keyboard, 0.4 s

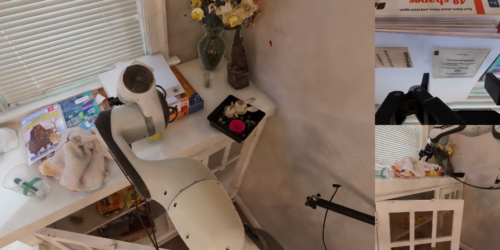R -211 620 609, -30 77 56, -88 0 -47, 74. Camera 1153, 1 78 62, 100 -1 0

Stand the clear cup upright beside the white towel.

> a32 r51 s69 k1 q3 l1 z9
